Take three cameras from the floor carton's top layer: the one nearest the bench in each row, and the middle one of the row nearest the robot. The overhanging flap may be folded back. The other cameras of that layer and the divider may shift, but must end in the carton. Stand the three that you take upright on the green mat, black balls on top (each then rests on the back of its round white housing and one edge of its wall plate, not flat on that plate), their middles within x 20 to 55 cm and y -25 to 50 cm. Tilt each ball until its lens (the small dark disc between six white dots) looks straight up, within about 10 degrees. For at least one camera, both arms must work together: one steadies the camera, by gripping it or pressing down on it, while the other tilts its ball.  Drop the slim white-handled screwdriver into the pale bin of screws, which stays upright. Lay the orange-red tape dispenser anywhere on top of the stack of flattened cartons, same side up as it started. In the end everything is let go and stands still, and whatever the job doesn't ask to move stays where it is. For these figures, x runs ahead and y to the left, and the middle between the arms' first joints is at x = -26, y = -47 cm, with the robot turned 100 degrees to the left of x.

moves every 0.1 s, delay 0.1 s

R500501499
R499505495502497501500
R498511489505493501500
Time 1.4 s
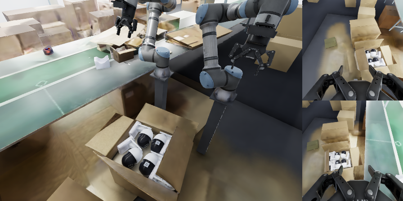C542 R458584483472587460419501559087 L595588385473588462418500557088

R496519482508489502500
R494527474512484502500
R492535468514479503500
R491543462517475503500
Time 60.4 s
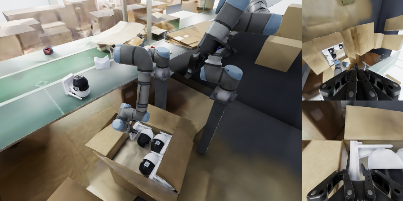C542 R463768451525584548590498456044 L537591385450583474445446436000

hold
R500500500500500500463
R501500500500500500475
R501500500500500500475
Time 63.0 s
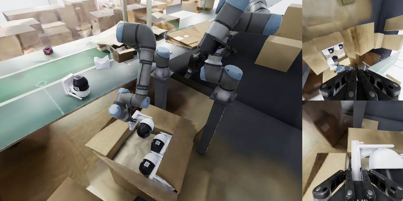C542 R463734451524584548590499456025 L537591385450583474445446436000

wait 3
R498499499499500500490
R494496498496501501490
R486490497491502501490
R477483497485504502490
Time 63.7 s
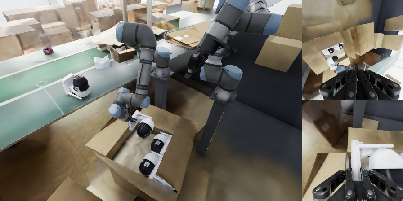C542 R463734451524585546590498456025 L537591385450583474445446436000

R467474496479506503490
R458464497474508505490
R450454499469509507490
R443443503465510510490
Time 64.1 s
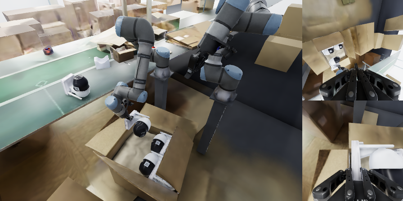C542 R456729450524592532588494453025 L537591385450583474445446436000

R438433509462510513490
R434423516460510516490
R433413524459510518490
R435406532459510521490
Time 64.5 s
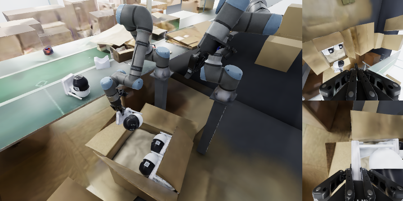C542 R442714451515599501585487449025 L537591385450583474445446436000

R439400541460509523490
R446397548461509525490
R454396555464508527490
R462399558467508527490
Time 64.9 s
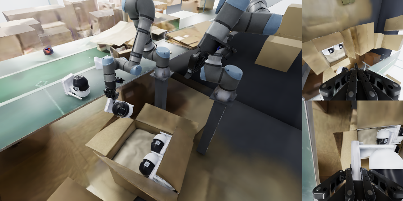C542 R425688461493593464583485447025 L537591385450583474445446436000

R471405560471508526490
R480414558475507525490
R487425553479506522490
R493439545483505519490
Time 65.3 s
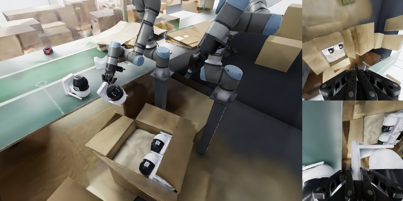C542 R419668474474580446583490445025 L537591385450583474445446436000

R496456534488503514490
R498471522492502509490
R499483513496501505490
R500491507498501503490
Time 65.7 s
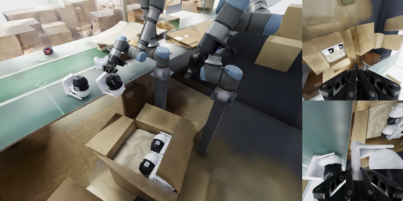C542 R418656482463570439582494443025 L537591385450583474445446436000

R500496503
R500498502
hold
hold
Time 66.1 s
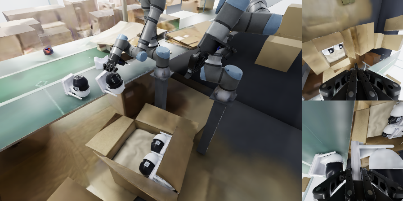C542 R418655484461569438582495443025 L537591385450583474445446436000

hold
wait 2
R494501504500501501490
R480504518499504504490
R461507540498510508490
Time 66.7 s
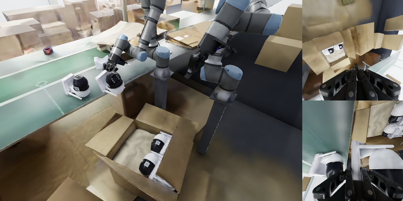C542 R418654484460568438581495442025 L537591385450583474445446436000

R442511567498515513490
R431514592498520517490
R429517612499524519490
R446514593500519515490
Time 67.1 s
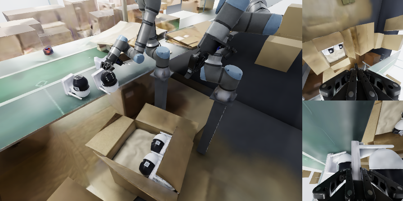C542 R404657500445562443573503432025 L537591385450583474445446436000

R454513596501519515490
R465512589501517514490
R474510576501514512490
R483507555501510508490
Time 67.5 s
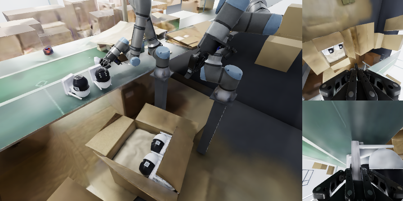C542 R394660520432555452563510423025 L537591385450583474445446436000

R490505535501506505490
R495503519501504503490
R498502509
R499501505
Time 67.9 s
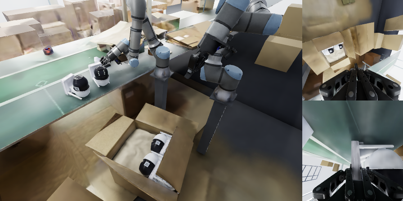C542 R391661531426551457557514419025 L537591385450583474445446436000

R500501503
hold
hold
hold
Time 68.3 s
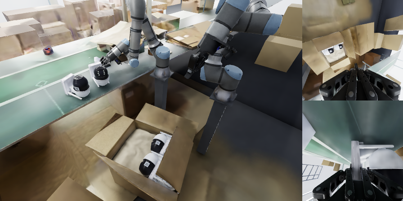C542 R391661532425551458556515418025 L537591385450583474445446436000

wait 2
R500502499
R500503499500499499490
R500504499
R499504499
R499505499
R499504499
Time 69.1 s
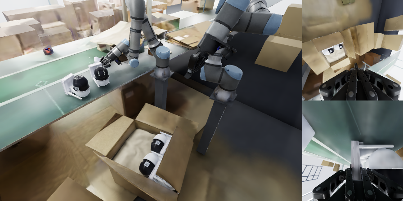C542 R391662532425552458556515419025 L537591385450583474445446436000

R499504499
R499504499
R499503499
R499503499
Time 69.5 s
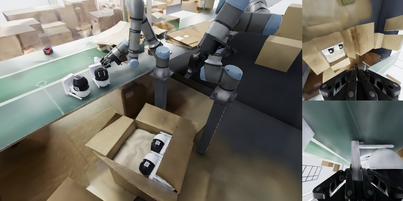C542 R391664532426552458556515419025 L537591385450583474445446436000

R499503499
R500503499
R500503499
R500503499
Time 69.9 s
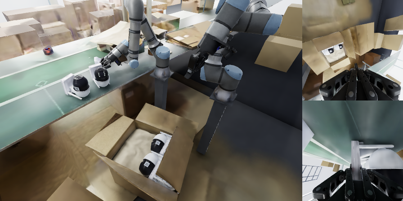C542 R391664532426552458556515419025 L537591385450583474445446436000

R500503499
R500503499
R500502499
hold
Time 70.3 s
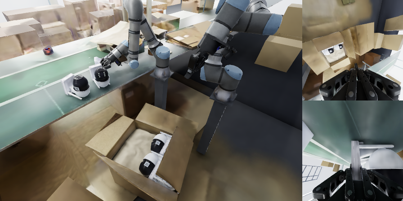C542 R391665532426552458556515419025 L537591385450583474445446436000

hold
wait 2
L494500500500501500500
L479501501500507501500
L456502502499515502500
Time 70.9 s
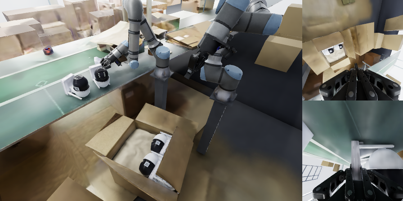C542 R391665532425551458556515419025 L537591385450583474445446436000

L426504506498525503500
L396509514497535505500
L367516526496544506500
L389515524497536506500
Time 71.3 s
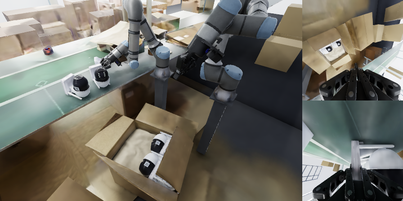C542 R391665532425551458556515419025 L518593387443581485434444451000

L371523539496541507500
L405519532497530505500
L382530551497538507500
L410524542498529506500
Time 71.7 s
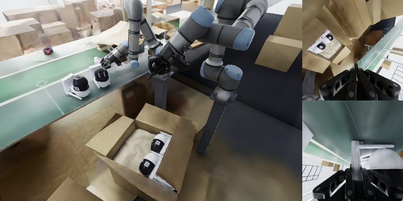C542 R391665532425551458556515419025 L493597394437578499425440472000

L385538566497538509500
L412531554498529507500
L389545581497538510500
L416536566498529508500
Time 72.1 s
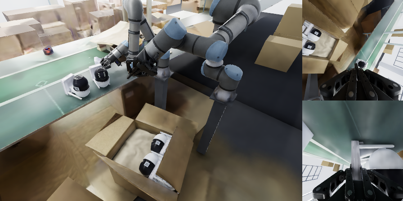C542 R391665532425551458556515419025 L469604407435574516424435494000

L398552595498537510500
L423542576499528508500
L410557604499535511500
L433545583499527508500
